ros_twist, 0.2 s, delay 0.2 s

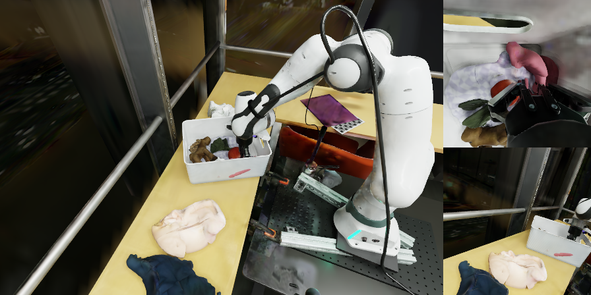R 491 -133 58, -10 16 -98, -53 83 19, 26. Camera 289 568 907, 29 -63 -72, -91 -41 0

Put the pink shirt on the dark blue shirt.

twist: {linear: {x: 0.020, y: -0.019, z: 0.202}, angular: {x: 0.00, y: 0.00, z: 0.00}}
gripper: {position: 0.000}
